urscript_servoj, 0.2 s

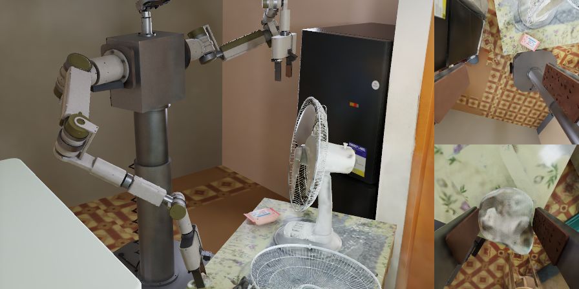R joints -37 49 -74 65 45 9, 492 -332 45, 21 13 -97, 52 -85 0, 60. L joints -30 38 -106 -114 108 -56, 411 375 598, 2 2 -100, -2 -100 -2, 84. Camera 1333 -1477 1042, -53 78 -34, 83 56 0
servoj([-0.6486, 0.8471, -1.2913, 1.1359, 0.7911, 0.1629]) # right
rq_move(74) # right
servoj([-0.5298, 0.6546, -1.8495, -1.9826, 1.8767, -0.9730]) # left
rq_move(0) # left

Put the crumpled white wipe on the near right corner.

servoj([-0.6682, 0.8673, -1.2551, 1.1318, 0.7714, 0.1522]) # right
rq_move(84) # right
